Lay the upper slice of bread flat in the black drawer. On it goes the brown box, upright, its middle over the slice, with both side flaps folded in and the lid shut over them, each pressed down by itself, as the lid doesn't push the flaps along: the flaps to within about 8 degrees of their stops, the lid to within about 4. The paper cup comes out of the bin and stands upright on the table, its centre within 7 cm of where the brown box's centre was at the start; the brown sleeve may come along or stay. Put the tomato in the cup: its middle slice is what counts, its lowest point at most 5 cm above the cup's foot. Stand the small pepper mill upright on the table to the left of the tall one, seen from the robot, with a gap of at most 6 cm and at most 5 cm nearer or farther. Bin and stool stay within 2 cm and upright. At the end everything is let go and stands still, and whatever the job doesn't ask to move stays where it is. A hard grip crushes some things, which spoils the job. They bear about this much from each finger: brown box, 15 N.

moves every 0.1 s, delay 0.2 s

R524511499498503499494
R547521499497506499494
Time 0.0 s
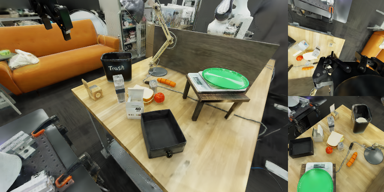C540 R421529367480595522415472545088e383438249

R575533498495509498484
R594542499494510497489
R598543501493510497479
R595543503492509497488
R591540505492509497478
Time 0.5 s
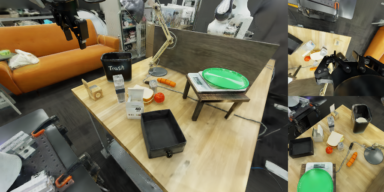C540 R442539365484597520420475555070e388435259

R589539505493508497488
R588538505493508497477
R589538504493508497486
R589538503493508497476
R589539503493508497484
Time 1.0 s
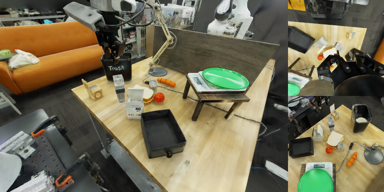C540 R472553365489598514427482566040e404434280

R586543503494508497477
R583547503494507497483
R570555504495506497479
R559561505496504498488
R541560506498503499489
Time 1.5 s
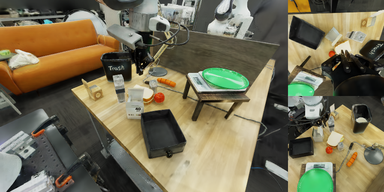C540 R500568364493599508435490575011e420442298

R528556506
R517537506
R509520507
R506505507
R504497507
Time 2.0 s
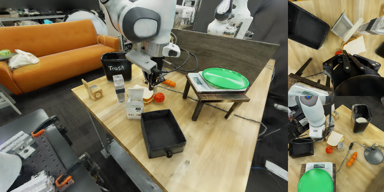C540 R509588363494600504437493577000e431451310

R504495506
R503496505
R502497504
R502497503
R502498503
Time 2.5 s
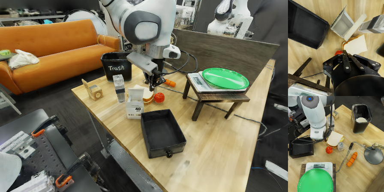C540 R510587364494600504437493577000e432452311

R502498501
hold
hold
hold
hold
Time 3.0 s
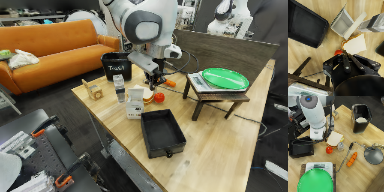C540 R511587365494600506437491577000e433453311

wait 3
R500521498500497500500
R500543497500494500500
R501554495499493500500
R501558494499494500500
R501547496499497500500
R502534500
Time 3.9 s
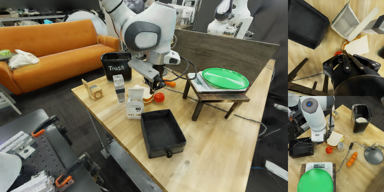C540 R510597364494600506433491573000e436456313

R501520505
R500512509
R496504513
R492499516
R490498516
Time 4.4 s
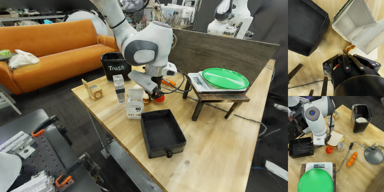C540 R509605365493600506432491572000e439460316

R488497516
R490498512
R492498508
R495498504
R497498502
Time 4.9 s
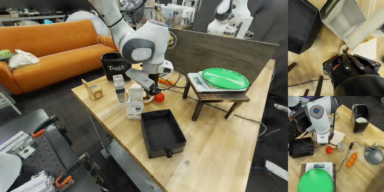C540 R506605370493600507430491571000e438460317

R499484500498502499500
R500470498498502498500
R494456501495500495500
R487446501492498493500
R474452504487496489514
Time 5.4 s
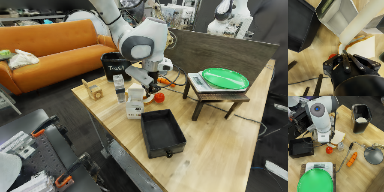C540 R507600372496600507431492572000e434458317

R464461508484494486509
R449475516478491478520
R439486523472489471511
R433499529469487466529
R433507533468487462520
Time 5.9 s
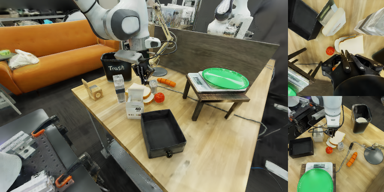C540 R496586380518598489425521563021e418453320

R454516526474489467536
R477521519479492472528
R505517509487496481519
R522511502492499487511
R527501499496501492500
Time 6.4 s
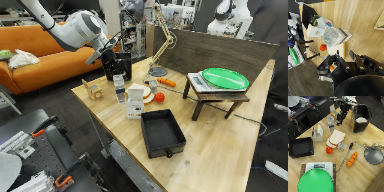C540 R470593390551580469431560540057e398457331

R524494498497501493500
R517492500498500495500
R512493501498500495500
R510494500498500496500
R510495500497500496500
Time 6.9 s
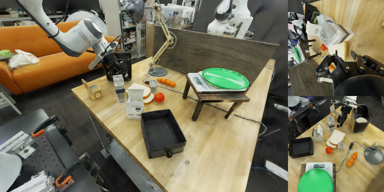C540 R474594390553578467433563540059e396462336

R509496499497500496500
R506498499498500497500
R503500500
hold
hold
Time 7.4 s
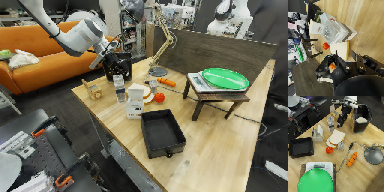C540 R477593390556575466435566538059e396462336

hold
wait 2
R505512496
R511525493501501501500
R514532492
R516537494502501502500
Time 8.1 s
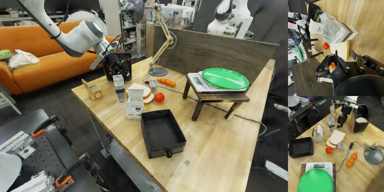C540 R478594389556574464436567538059e397464337

R515534497503501502500
R514531499503501502500
R511523500503501503495
R509517500503500503495
R505512501504500503500
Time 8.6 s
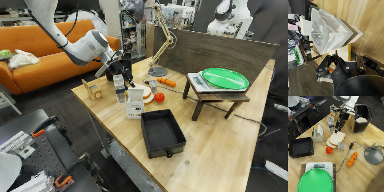C540 R483604385556574463437568538058e399469341

R502508502504500503500
R500506503503500503500
R499505503503500503500
R499505503503500503460
R499505503503500503460
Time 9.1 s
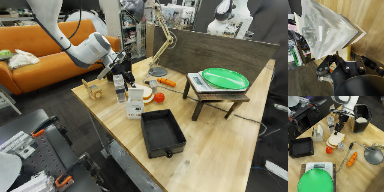C540 R485605384556574463437567538054e400471342

R499505502503500503460
R498505501502500503460
R497504500501500502468
R496504499500500502470
R495503499500500502471
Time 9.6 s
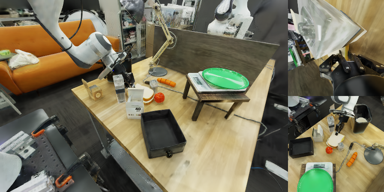C540 R486606386556575465436566540029e400471342

R495503499500500502471
R495503499
R496503499
R496503500
R496503500
R496502500
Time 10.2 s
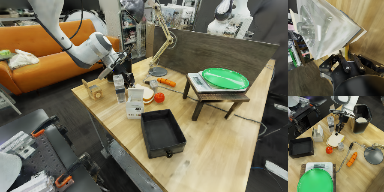C540 R486606385555576465436565540029e401471342

R496502500
R496502500
R496502500
R496502500
R496502500
R496502500
R496502500
R497502500
R497502500
R497502500
R497501500
R497501500
R497501500500500501521
R497501500500500501521
R497501500500500500521
R501498499500500499514
R504495498500500498505
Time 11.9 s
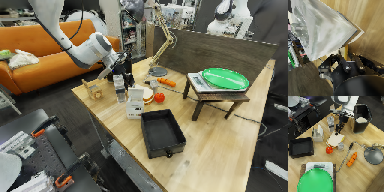C540 R484608386553577465434564541045e401471342

R503496498
R503496498
R503496498
R503496498
R503496498
R503496499
R502497500
R495483506
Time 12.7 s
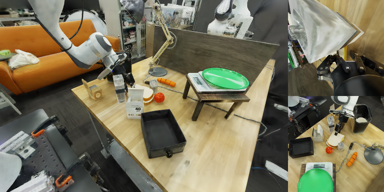C540 R484607385553577465435564541050e401470342

R487470510
R484457511
R482446508500501501500
R492447498502503505500
R503450489504504509500
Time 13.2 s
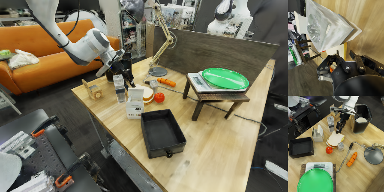C540 R481600389555577467435564541050e400466339

R520454476509507516491
R530457467513509521491
R539465462518511526483
R542473463522511529490
R543488463526511532480
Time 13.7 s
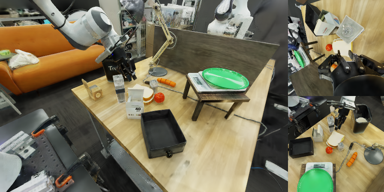C540 R489584383540587472432549554038e407455327

R545500465528512532488
R541508471526510529471
R537513478523509524481
R523510495516504516482
R510508509510501510491
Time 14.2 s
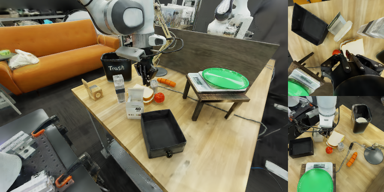C540 R507583365503600497433504575009e423449313

R501506518505499506500
R496505521503498505500
R498503518502498504500
R501503513502499504500
R504502509502499503500
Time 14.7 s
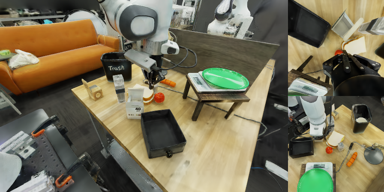C540 R508584365497600504435495576000e429450310

R505502505
R504501501
hold
hold
R498499500
